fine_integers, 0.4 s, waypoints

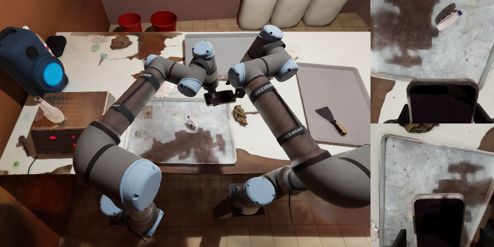R 434 -232 350, -3 28 -96, -99 -11 0, 88. L 428 -157 311, 3 -25 -97, 99 11 0, 77. Camera -132 17 1069, 49 -3 -87, -6 -100 0
43416,-23178,34973,-21849,19600,3118,8760,42843,-15665,31148,19570,21903,-2487,7739

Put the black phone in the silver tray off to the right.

43710,-22830,30676,-21985,19560,3046,8760,42826,-15657,31147,19583,21888,-2503,3718
